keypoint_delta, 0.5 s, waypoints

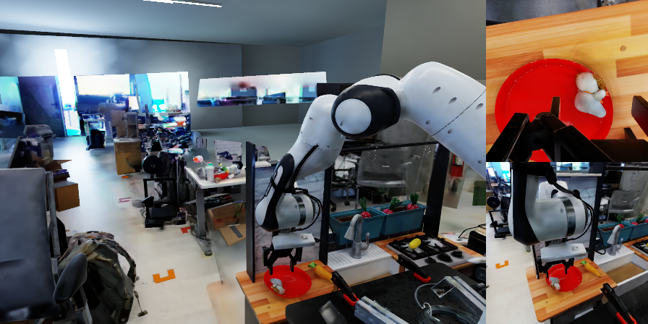R 137 620 866, 0 100 -1, -98 -1 -20, 74. Camera 691, 0 24 97, 100 0 0

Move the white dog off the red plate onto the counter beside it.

R487507512507499502497502506
